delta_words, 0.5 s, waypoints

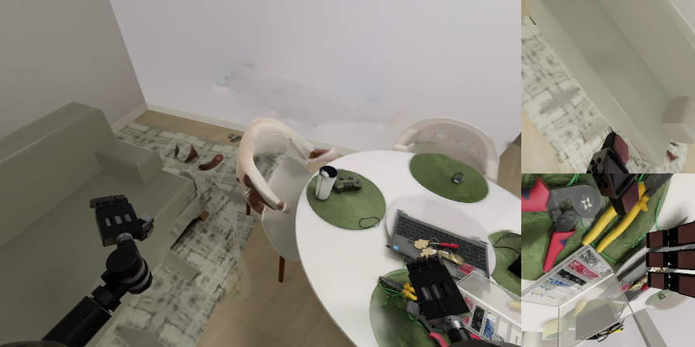R 558 871 313, -32 79 52, 73 -14 67, 65, tips -28 91 161, -19 156 182, -23 181 159, -22 200 131. L -487 804 497, 19 64 74, 98 -8 -19, 122, tips -34 -91 164, 69 -223 214, 66 -250 188, 61 -267 155. Base. Camera 943, 0 71 71, 100 -1 0

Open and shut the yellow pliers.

R left 7 down 4 away 8 cw 1 close 1t501501499i500500500m500500500r500499500 L right 0t500500500i500500500m500500500r499500500 B500500500
